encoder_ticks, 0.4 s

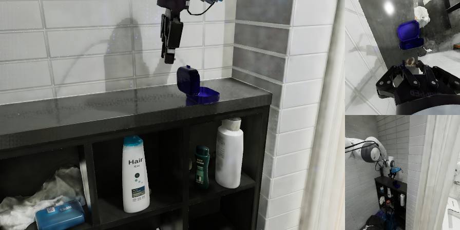R joints -18 46 17 -80 -12 131 -53, 761 -70 411, 12 3 -99, -79 61 -8, 50. Camera 250 490 545, 62 -70 -36, -75 -66 -1
1838,2566,2237,1142,1913,3533,1442,50

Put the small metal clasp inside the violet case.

1704,2485,2302,982,1914,3645,1213,10
